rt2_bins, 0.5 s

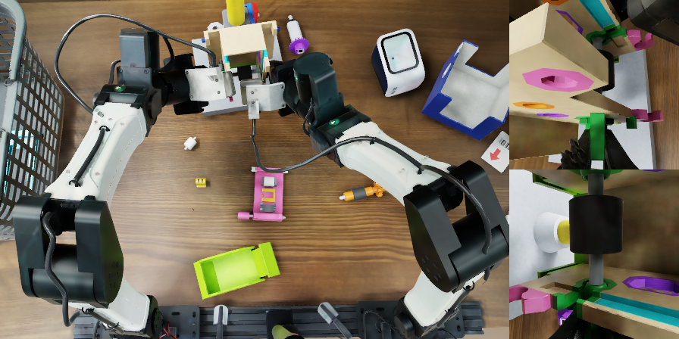R 479 -4 150, 77 41 -49, 51 7 86, 14. L 450 111 169, 48 -62 -62, -84 -14 -52, 7. Camera 44 41 903, 29 0 -96, -2 -100 0

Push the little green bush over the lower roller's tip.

0 128 128 128 128 128 128 255 125 129 125 133 85 128 255
